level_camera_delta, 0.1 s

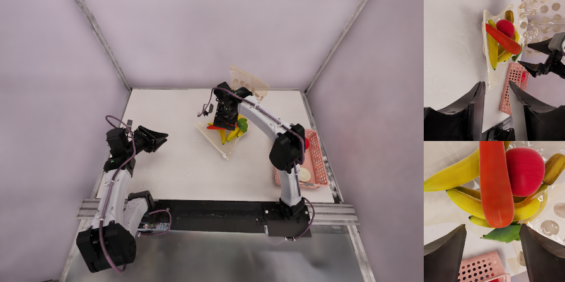R 86 701 510, -15 94 31, 20 -27 94, 61. L -220 656 404, 43 39 81, 39 -89 23, 27. Camera 838, 0 87 50, 100 1 0

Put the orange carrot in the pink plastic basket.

R491539517502503501501 L500500500500500500499
